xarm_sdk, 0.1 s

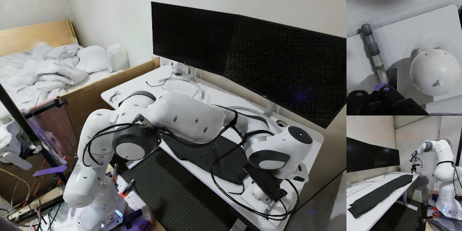R 464 -490 53, 0 0 -100, 34 94 0, 74. Camera -37 -471 773, 53 53 -66, 70 -71 0
arm.set_servo_cartesian([463.7, -490.2, 53.1, 179.9, -0.2, 160.0])
arm.set_gripper_position(715)

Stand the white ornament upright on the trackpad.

arm.set_servo_cartesian([465.7, -492.0, 53.1, 179.9, -0.2, 159.5])
arm.set_gripper_position(712)
